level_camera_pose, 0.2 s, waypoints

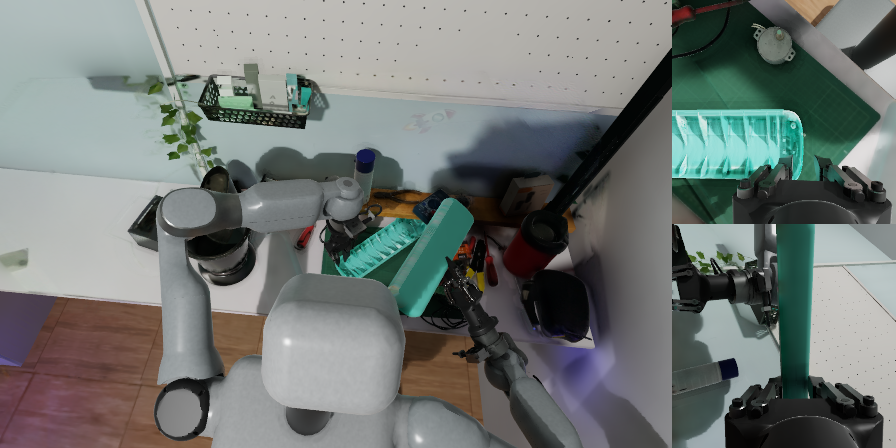R 288 861 473, -51 -45 73, 37 -88 -29, 29. L 41 1032 561, 5 100 -7, -80 0 -61, 26. Camera 1119, 2 83 56, 100 -2 0
R572715368449455573537412471029 L510758390505600493420500439026

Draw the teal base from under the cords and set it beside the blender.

R572715368449455574537412471000 L511765390506600494420501440027
